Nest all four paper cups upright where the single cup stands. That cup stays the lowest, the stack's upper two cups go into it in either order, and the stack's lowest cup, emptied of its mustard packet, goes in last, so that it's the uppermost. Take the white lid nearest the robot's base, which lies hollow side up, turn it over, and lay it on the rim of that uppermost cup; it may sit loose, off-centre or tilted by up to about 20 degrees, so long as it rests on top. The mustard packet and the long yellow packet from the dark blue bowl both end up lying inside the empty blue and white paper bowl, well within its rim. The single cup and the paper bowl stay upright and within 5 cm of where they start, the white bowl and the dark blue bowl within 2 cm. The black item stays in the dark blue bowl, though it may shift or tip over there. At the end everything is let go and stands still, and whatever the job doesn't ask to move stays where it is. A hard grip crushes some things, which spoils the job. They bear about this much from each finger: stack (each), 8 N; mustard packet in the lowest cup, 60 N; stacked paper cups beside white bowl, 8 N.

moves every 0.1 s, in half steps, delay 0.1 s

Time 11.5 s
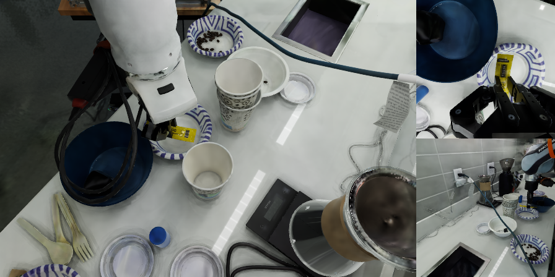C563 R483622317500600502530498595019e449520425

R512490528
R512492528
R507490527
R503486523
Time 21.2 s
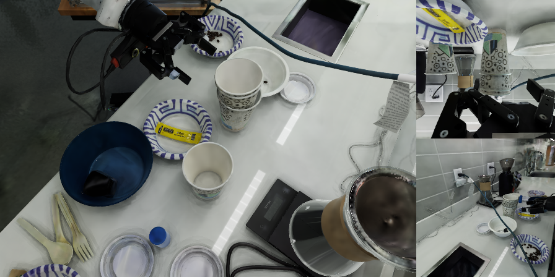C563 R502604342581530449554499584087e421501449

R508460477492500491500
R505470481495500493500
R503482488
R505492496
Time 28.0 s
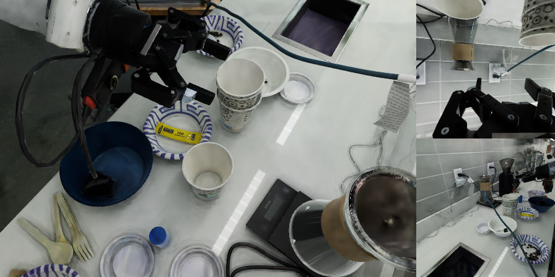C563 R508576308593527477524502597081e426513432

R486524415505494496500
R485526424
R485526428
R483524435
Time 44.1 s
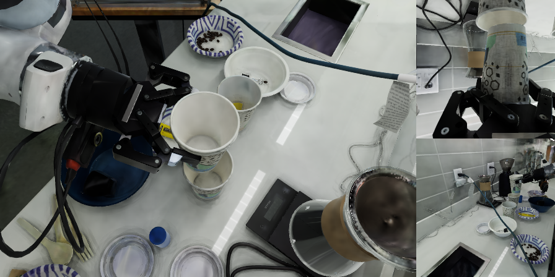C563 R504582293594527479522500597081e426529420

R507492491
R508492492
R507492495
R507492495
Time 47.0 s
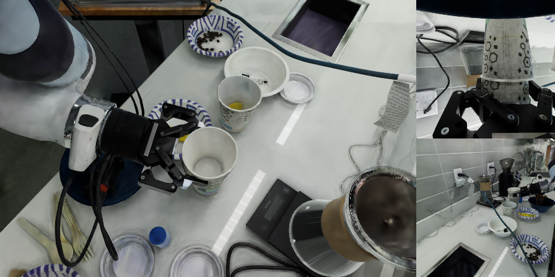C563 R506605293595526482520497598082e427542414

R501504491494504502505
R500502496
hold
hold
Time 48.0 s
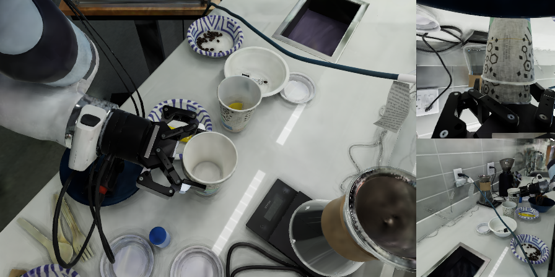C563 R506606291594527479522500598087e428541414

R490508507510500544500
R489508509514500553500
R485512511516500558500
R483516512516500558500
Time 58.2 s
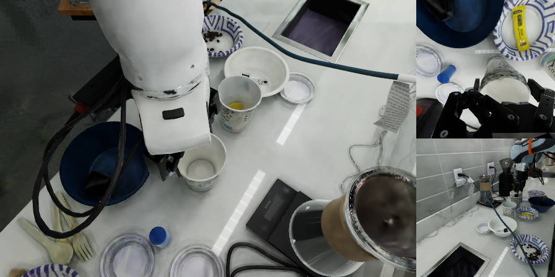C563 R494609297506600497556499583087e461540417

R489502505503500507500
R496502500
hold
R501502497
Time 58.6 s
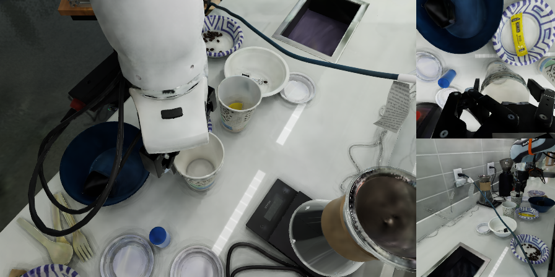C563 R493609298504600498556500583087e461541416

R501502497
R501502497
hold
hold
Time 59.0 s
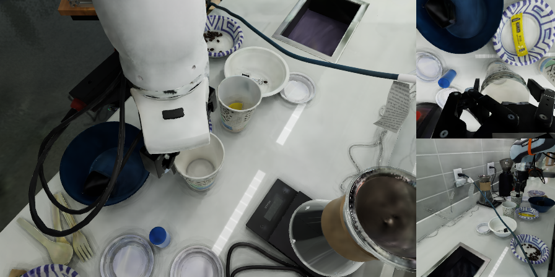C563 R493609298503600498556500583087e461541416

hold
hold
hold
hold
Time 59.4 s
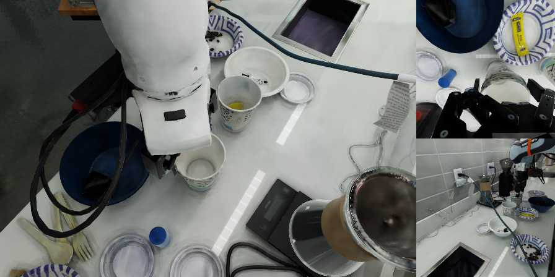C563 R493609298503600498556500583087e461541416

hold
R488498512498500496500
R475496524498500494500
R471492539491500484500
R474488546490498482500
R475484569486496471500
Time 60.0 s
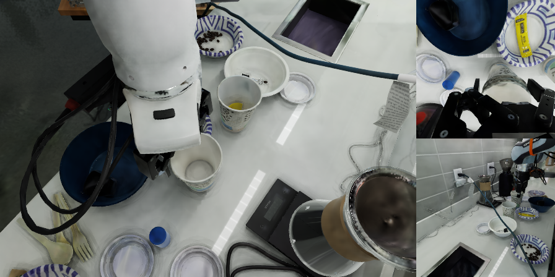C563 R490610297505600494558502581087e460534419

R486486589481494460500
R492492603476492454500
R502508623478492453500
R509532638480492454500
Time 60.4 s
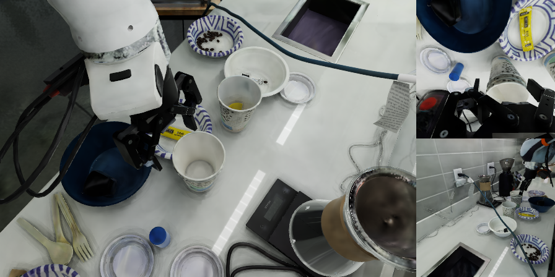C563 R489604299524595480558503582087e455519428

R517544638479492457500
R520532624474494459500
R522514614470496461500
R519504607467496462500
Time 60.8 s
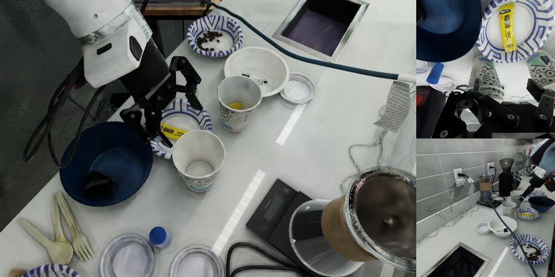C563 R494611313548583472556496583087e448508436

R519498605465498465500
R515500602466498467500
R512502599468498470500
R508502590471500478500
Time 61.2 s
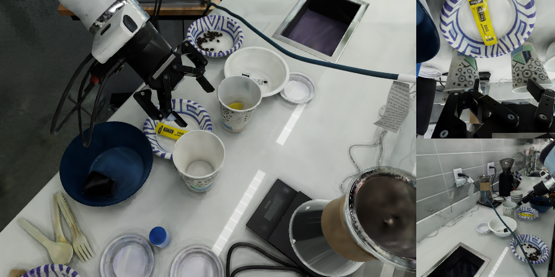C563 R500611324567563459555496583087e443503442

R507502582475498482500
R502498566483498490500
R502496560485498491500
R502494556486498493500
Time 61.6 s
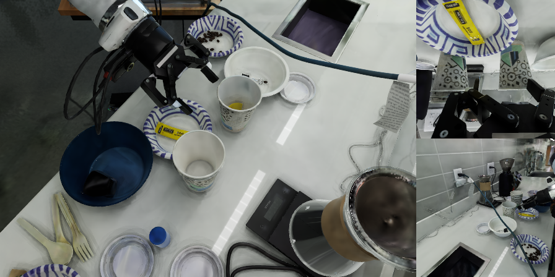C563 R502612329572553455555497584087e441502444

R504496555488498492500
R501498554489498494500
R499500553489498494500
R498500551489498494500
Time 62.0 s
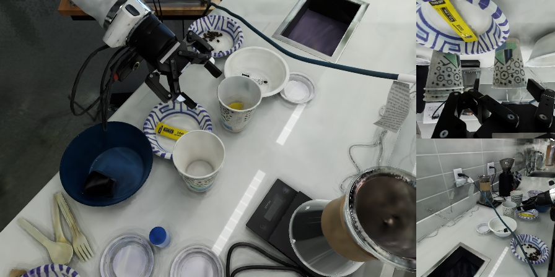C563 R504611332575547453554497584087e441501444

R498500551489500494500
R496500547490500498500
R494500542494500501500
R492500538495500504500
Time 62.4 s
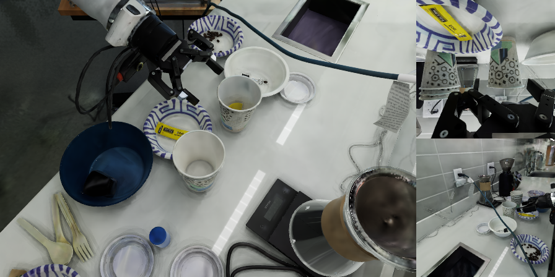C563 R505612334577542452554497584087e440501445

R491498534495500504500
R491498534495500504500
R491500534495500504500
R492502532
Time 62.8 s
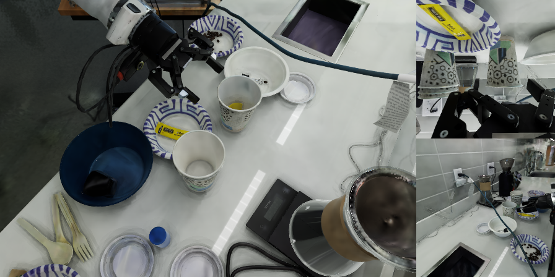C563 R505611335577542452554499584087e440500446

R493502525
R495504515
R498502505
hold
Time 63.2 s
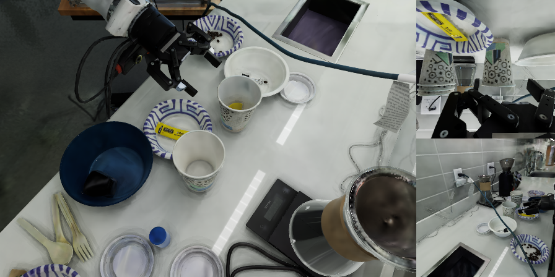C563 R504611339576542451554500584087e440499448

R502502495
R502502495
R502502495
R502502495
R502502495
R502502495
R502502495
R502502495
R526514480
R547526467
R550530464
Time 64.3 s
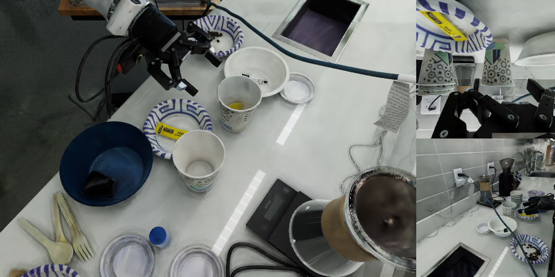C563 R507611337577541452553499585087e440500446

R551538461
R546542461502502506500
R543538462501502506500
R535532470501502506500
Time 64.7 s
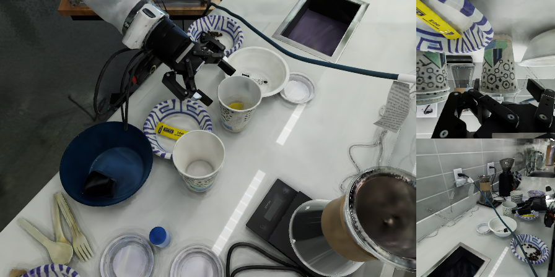C563 R513614334578540452553499585087e441504441

R528528473501502506500
R523526477501502508500
R519524479501502508500e524518481
R518524481501502508500
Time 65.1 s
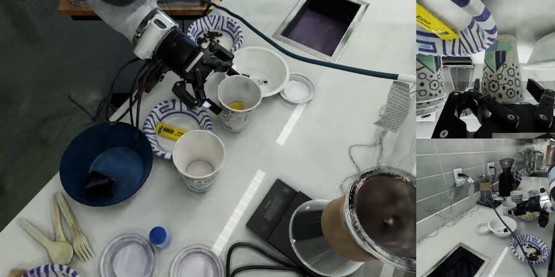C563 R517616331578540452553499585087e442507437

R517524484501502506500
R514524483501502506500
R512524482501502508500
R506522484501502508500
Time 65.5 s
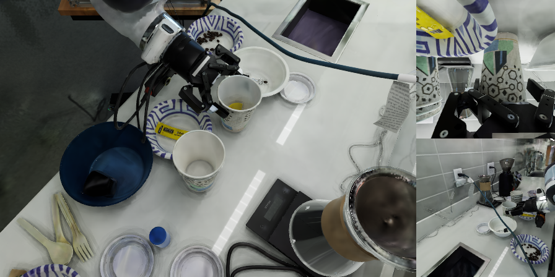C563 R520617330578540452553498585087e444508436

R503520488501502508500
R501516491501502508500
R497516493501502508500
R497514493501502508500
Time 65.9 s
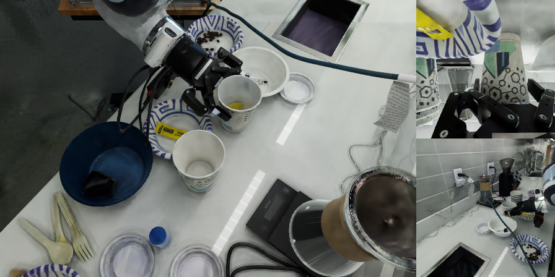C563 R521619328578541452553499585087e444509434

R498512496501502506500
R501508497
R500504500
hold
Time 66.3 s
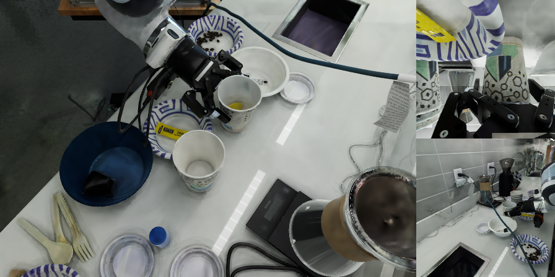C563 R521620328576543452554500584087e445510434

hold
hold
hold
hold
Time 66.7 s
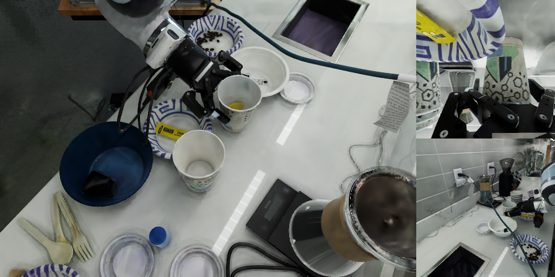C563 R521620328576543451554500584087e446510434

hold
R500498500500500500492
R500498500500500500492
R500498500500500500493
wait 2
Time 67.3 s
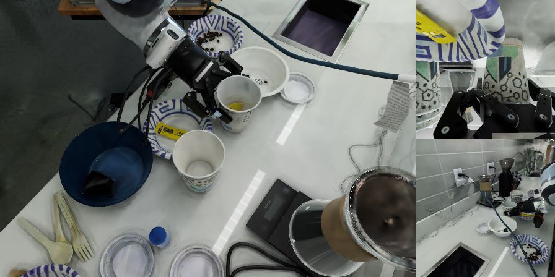C563 R521620328576543451554500584079e445509435

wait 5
R497454497501500497500
R493410494
R485398500512506488500
R475400508521508482500
R467428520529512477500
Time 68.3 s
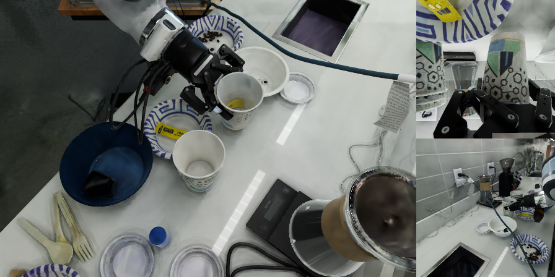C563 R520608324576540450556496582079e445506438

R464456533533512475500
R463476540537512469500
R466482543538510467500
R466484543537510465500
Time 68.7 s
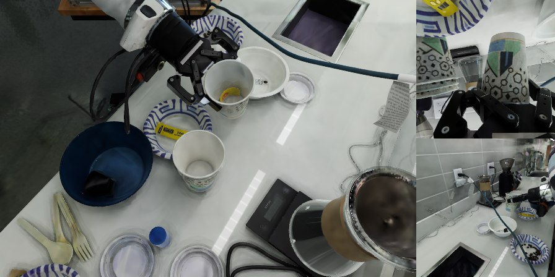C563 R513603325577538448563474574079e443503443

R469484544537510465500
R473486544534508468500
R477486542531508470500
R479488542529506470500
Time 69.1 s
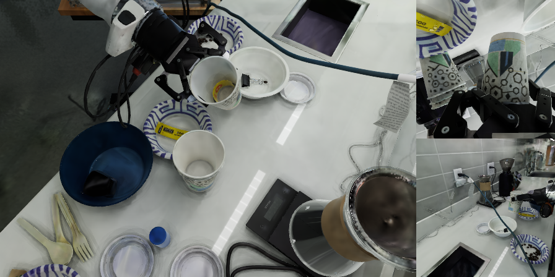C563 R509603327578535448563457565079e441501444

R480488541527506471500
R486488534521504478500
R488490533518504481500
R490490533518504481500
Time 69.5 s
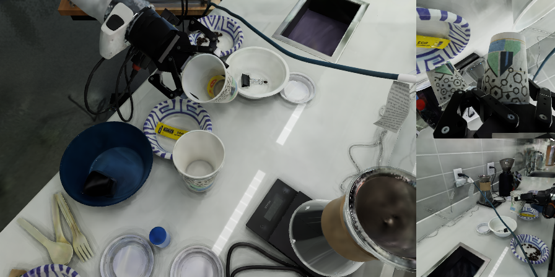C563 R506603329579534448561446558079e439501445

R490490533517504480500
R487492531517506480500
R485492530517506478500
R488490529514504481500
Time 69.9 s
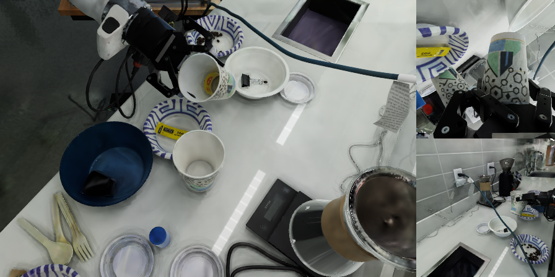C563 R504604331579532448559439552079e438500446

R492488527511502485500
R497486523508500488500
R500482522506500489500
R502482521505498491500
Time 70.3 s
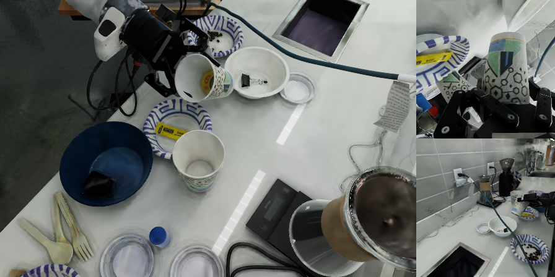C563 R503605332579531448558435549079e438500446

R502482521505498491500
R499486518504498494500
R499492513
R499496509
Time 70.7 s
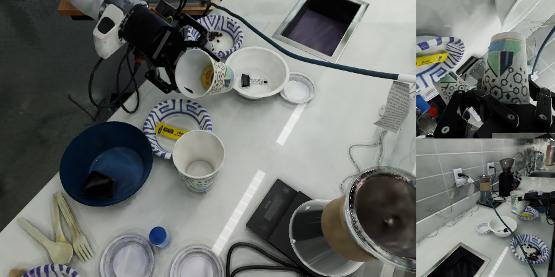C563 R503603334580530448556433548079e438499448

R502500506
hold
R502504499
R501504497
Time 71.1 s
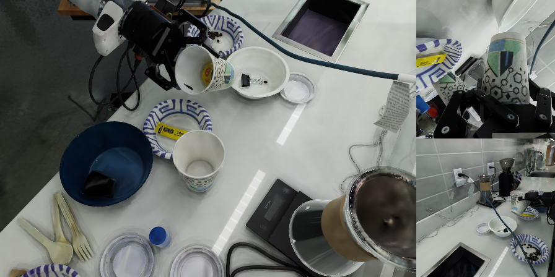C563 R503602335581530449556432548079e438499449

R498502496
R500502496
R500502496
R500502496
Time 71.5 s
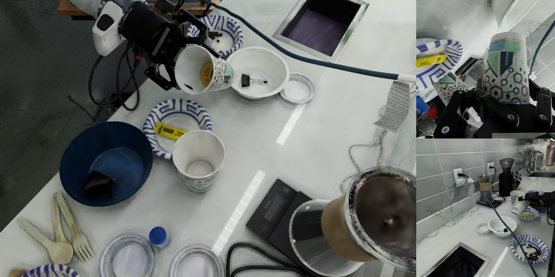C563 R503602335581530449556433548079e438499448

R500502496
R500502496
R504504494510504487500
R506508493518506475500
R506514493525508468500
R505518491529508461500
R506520489531510461500
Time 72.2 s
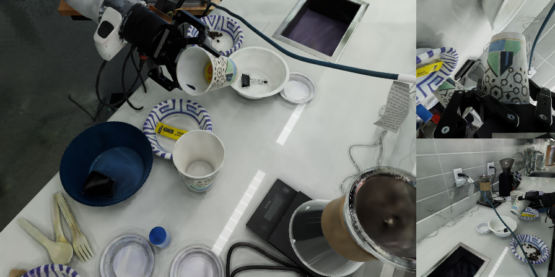C563 R504603335583525451547421539079e436500446

R507518486531510461500
R508516483530512459500
R510512483530512459500
R507512482530514459500
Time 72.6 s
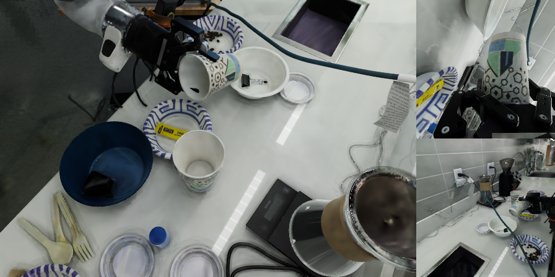C563 R505605336586516451531408524079e434503442

R507514482532514458500
R507514482533514460500
R505514481531512461500
R505514481534512462500
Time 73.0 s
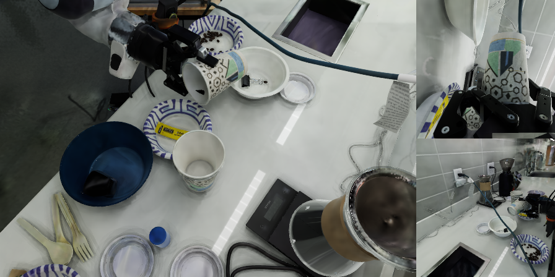C563 R506607335586507450511401505079e431507437

R502516480536510463500
R500516478540510466500
R497518477541508469500
R494516475543508469500
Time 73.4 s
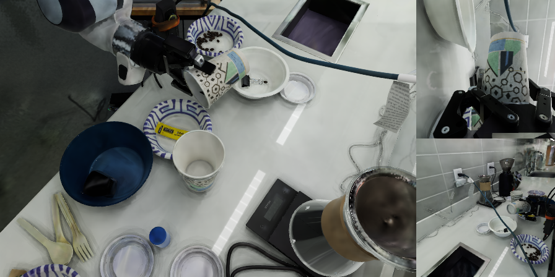C563 R506609334586503448494401485079e429510435

R493514473544508470500
R491516469544506470500
R489516470544506470500
R494516475531504480500
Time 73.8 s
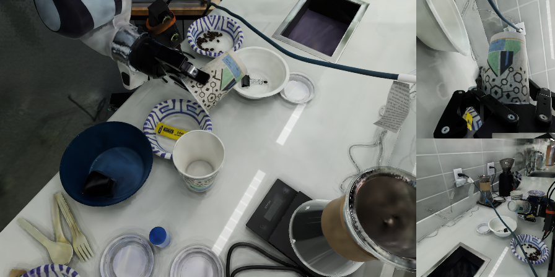C563 R504610331585501447480409465079e428512433

R497516482519502490500
R502514488511502495500
R503512492506502499500
R506506499491502508500
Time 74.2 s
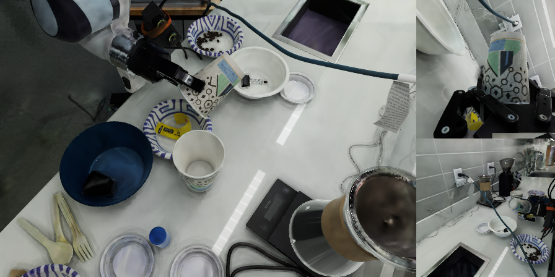C563 R504610330585501447476411461079e427513432

R509500507476500519500
R510498509468502522500
R509496511469502524500
R507496512471502523500
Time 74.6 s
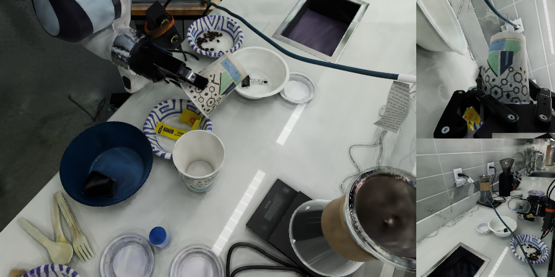C563 R506609331585501447483405472079e427512432

R506494515471502523500
R506492515466502527500
R505490517461502532500
R504492516463502531500
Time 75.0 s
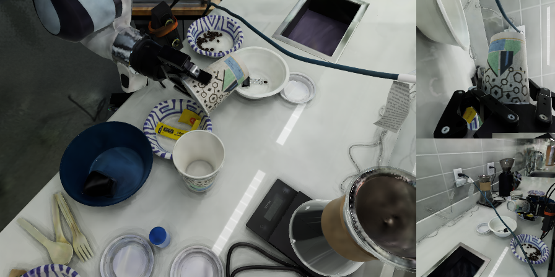C563 R506608331585501448493401488079e428512433

R502494514467502529500
R499496513471502528500
R498498512473502529500
R496498510471502534500
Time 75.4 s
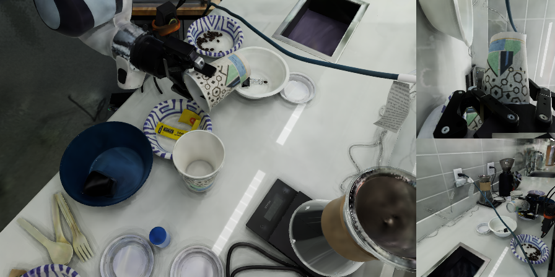C563 R507607332586501448501400501079e429510434

R494498511468500542500
R492496512466498547500
R491494515464496552500
R490492517464494552500
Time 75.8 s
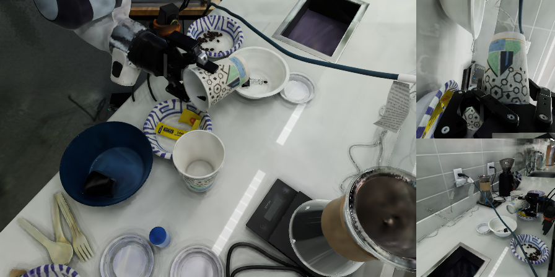C563 R506606331585508449518403516079e431508437

R489490520463492555500
R488492523464492552500
R486492523464492552500
R486494528465492550500
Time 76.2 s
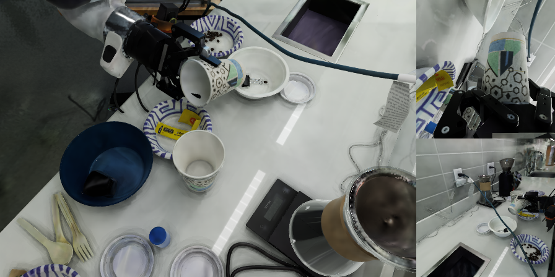C563 R505603332585519450540415535079e434503442

R485496530464492548500
R485496532466492543500
R485498532471492539500
R484500533474492535500
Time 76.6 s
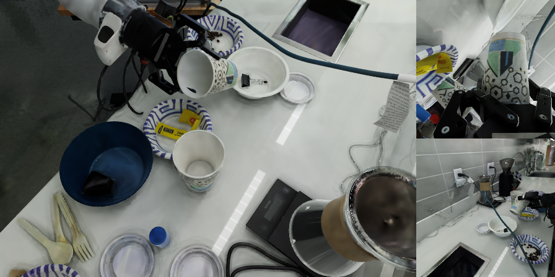C563 R504602334583525450550428548079e436500446

R485500530473492533500
R484500533474492531500
R484500535474492531500
R483500536476490530500
